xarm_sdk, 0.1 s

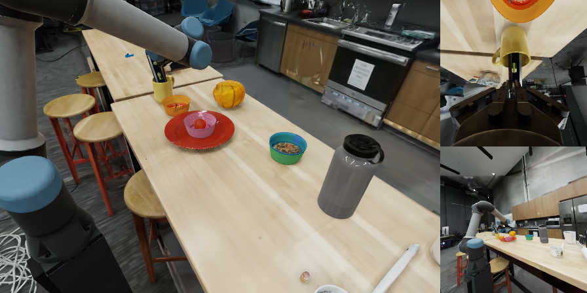R 615 316 172, 10 80 -59, -99 16 5, 12. Camera -4 -547 522, 60 52 -61, 66 -75 0
arm.set_servo_cartesian([615.2, 316.0, 172.3, 175.1, 53.6, -103.3])
arm.set_gripper_position(124)

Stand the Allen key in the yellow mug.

arm.set_servo_cartesian([614.9, 314.7, 170.2, 174.6, 53.9, -103.8])
arm.set_gripper_position(324)
